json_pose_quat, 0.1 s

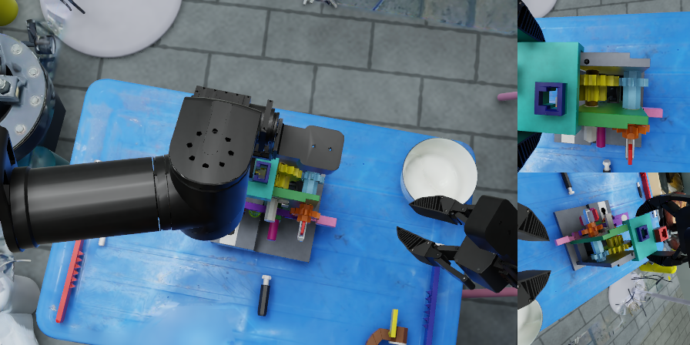R 299 -200 182, 36 61 -71, 86 -51 0, 32. L 382 30 130, 0 1 -100, -98 18 0, 84. Camera 172 0 1089, 21 0 -98, 1 -100 0
{"right": {"position": [0.299, -0.200, 0.182], "rotation": [0.190, -0.801, -0.460, -0.332], "gripper": 0.032}, "left": {"position": [0.382, 0.030, 0.130], "rotation": [0.002, -0.640, 0.769, 0.002], "gripper": 0.084}}

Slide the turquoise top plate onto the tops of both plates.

{"right": {"position": [0.299, -0.201, 0.182], "rotation": [0.189, -0.802, -0.459, -0.332]}, "left": {"position": [0.381, 0.021, 0.131], "rotation": [0.001, -0.638, 0.770, 0.000], "gripper": 0.043}}
